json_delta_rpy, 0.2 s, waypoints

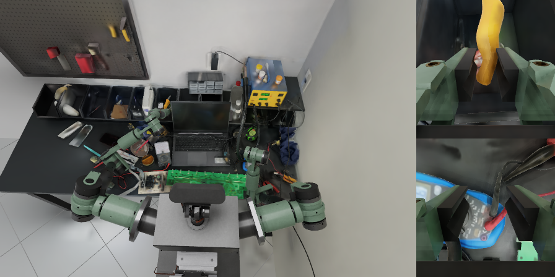R 335 -309 73, 19 -31 -93, -98 0 -20, 36. L 691 260 112, 69 -3 -72, -5 -100 -1, 19. Camera -185 -22 1294, 50 0 -87, 3 -100 2

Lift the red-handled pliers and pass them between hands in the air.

{"right": {"position": {"x": 0.4, "y": -6.1, "z": 0.1}, "rotation": {"roll": -0.6, "pitch": 4.5, "yaw": 8.0}}, "left": {"position": {"x": -1.1, "y": -2.5, "z": 0.0}, "rotation": {"roll": -0.2, "pitch": -0.3, "yaw": -0.3}, "grip": 0.00}}
